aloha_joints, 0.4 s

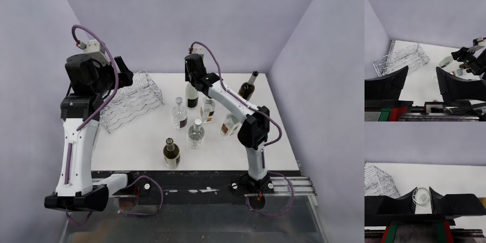R joints 37 122 118 -23 31 14, 524 -15 248, 91 5 -40, 6 -100 1, 34. L joints 0 68 89 -37 6 -12, 354 280 405, 95 -10 -28, -4 -98 21, 84. Camera -112 44 853, 50 -1 -87, -1 -100 0
[-0.008, 1.188, 1.559, -0.645, 0.105, -0.206, 1.00, 0.638, 2.132, 2.056, -0.396, 0.533, 0.239, 0.41]

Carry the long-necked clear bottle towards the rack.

[-0.008, 1.188, 1.559, -0.645, 0.105, -0.206, 1.00, 0.637, 2.124, 2.034, -0.367, 0.558, 0.246, 0.00]
